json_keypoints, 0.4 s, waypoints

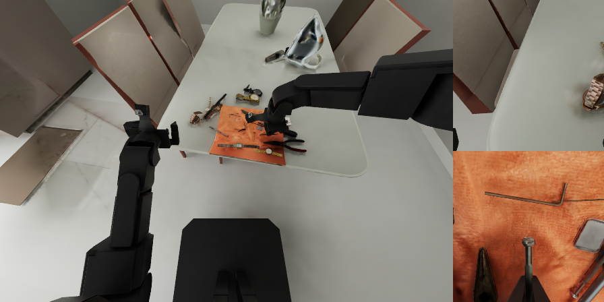R 571 -147 27, 1 -1 -100, 100 -2 1, 4. L 540 254 120, 94 7 -33, 3 -99 -13, 99. Base. Camera 219 27 491, 50 0 -87, 0 -100 0
{"right": {"points": [570.2, -145.5, 146.7, 559.1, -146.9, 26.7, 582.9, -147.5, 26.8]}, "left": {"points": [427.5, 245.3, 160.3, 542.1, 194.6, 112.7, 538.6, 313.0, 127.8]}, "base": [0.0, 0.0, 0.000]}

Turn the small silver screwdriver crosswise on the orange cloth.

{"right": {"points": [570.5, -144.1, 138.5, 561.1, -145.3, 18.5, 581.1, -145.7, 18.6]}, "left": {"points": [427.6, 245.2, 160.1, 542.2, 194.4, 112.5, 538.6, 312.8, 127.6]}, "base": [-0.1, 0.0, 0.000]}
